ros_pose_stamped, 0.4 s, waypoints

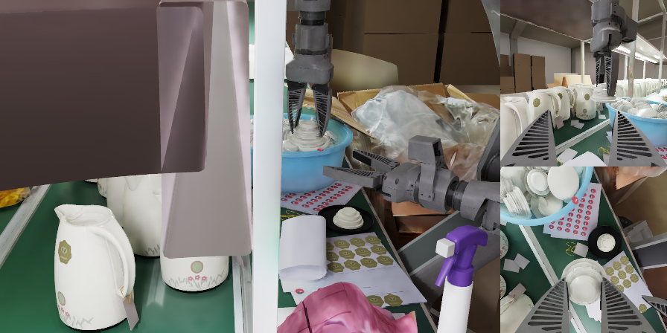R 375 -116 256, 0 0 -100, -90 44 0, 57. L 319 23 227, 74 -67 0, -67 -74 0, 107. Camera 577 1222 714, -5 -92 -38, -100 5 0
right_pose: {position: {x: 0.3750, y: -0.1165, z: 0.2557}, orientation: {x: -0.527, y: 0.850, z: -0.001, w: 0.001}}
right_gripper: {position: 0.0568}
left_pose: {position: {x: 0.3190, y: 0.0230, z: 0.2266}, orientation: {x: 0.659, y: -0.255, z: 0.660, w: 0.255}}
left_gripper: {position: 0.1071}

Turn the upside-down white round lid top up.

right_pose: {position: {x: 0.3845, y: -0.0729, z: 0.2535}, orientation: {x: -0.556, y: 0.831, z: -0.002, w: 0.000}}
right_gripper: {position: 0.0303}
left_pose: {position: {x: 0.3190, y: 0.0230, z: 0.2266}, orientation: {x: 0.660, y: -0.254, z: 0.659, w: 0.255}}
left_gripper: {position: 0.1082}
